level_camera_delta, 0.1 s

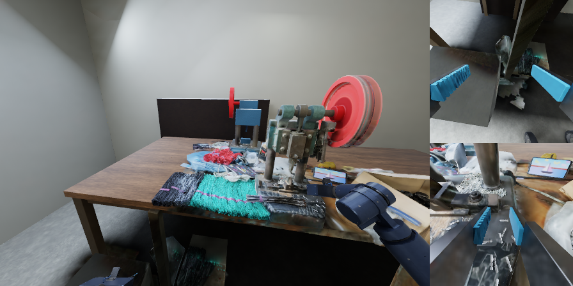R 475 422 575, 13 57 81, 99 2 -17, 27. L -396 773 437, 3 69 72, 100 -3 -2, 92. Base. Camera 463, 0 31 95, 100 -1 0

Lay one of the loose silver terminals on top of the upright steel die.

R507508506501499498499 L500500500 B500500500
